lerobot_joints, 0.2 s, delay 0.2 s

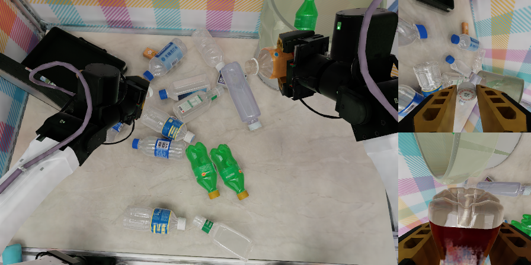R joints 15 100 107 -49 -8 88, 462 -161 307, 68 32 -66, -63 -19 -75, 55. L joints -19 93 71 -21 2 -85, 437 146 176, 68 -27 -68, 61 -31 73, 30. Camera 157 -6 753, 30 1 -95, 5 -100 0
{"right_j1.pos": 14.7, "right_j2.pos": 99.6, "right_j3.pos": 107.0, "right_j4.pos": -48.7, "right_j5.pos": -7.5, "right_j6.pos": 88.1, "right_grip.pos": 60, "left_j1.pos": -19.4, "left_j2.pos": 93.3, "left_j3.pos": 71.4, "left_j4.pos": -20.5, "left_j5.pos": 1.7, "left_j6.pos": -84.6, "left_grip.pos": 32}

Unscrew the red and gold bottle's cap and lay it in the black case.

{"right_j1.pos": 10.1, "right_j2.pos": 95.9, "right_j3.pos": 109.4, "right_j4.pos": -40.8, "right_j5.pos": -1.8, "right_j6.pos": 83.0, "right_grip.pos": 53, "left_j1.pos": -17.6, "left_j2.pos": 101.1, "left_j3.pos": 79.5, "left_j4.pos": -27.2, "left_j5.pos": -8.5, "left_j6.pos": -80.4, "left_grip.pos": 26}
